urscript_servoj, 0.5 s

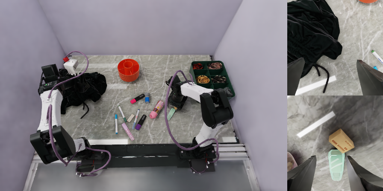R joints 19 101 58 -41 9 51, 277 -201 25, 15 -9 -98, -53 -85 -1, 52. L joints 18 73 62 -35 33 20, 332 334 217, 73 -33 -60, -32 -94 12, 86. Camera -175 11 956, 50 -2 -86, -1 -100 2
servoj([0.3254, 1.7576, 1.0174, -0.7220, 0.1493, 0.8859]) # right
rq_move(102) # right
servoj([0.3169, 1.2686, 1.0851, -0.6174, 0.5840, 0.3548]) # left
rq_move(0) # left

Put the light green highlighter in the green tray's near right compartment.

servoj([0.3182, 1.7548, 0.9760, -0.7011, 0.1433, 0.8824]) # right
rq_move(100) # right
